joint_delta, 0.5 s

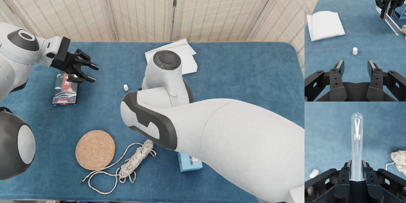R joints 10 23 15 -121 7 145 55, 525 21 101, -3 17 -99, -99 -16 0, 19. L joints 8 44 9 -87 -54 101 89, 658 247 119, -5 -77 -64, -100 5 1, 46. Camera 234 -19 877, 38 3 -92, 5 -100 -1

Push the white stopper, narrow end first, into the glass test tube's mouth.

R442446489426537516447481 L484505488479488535507500
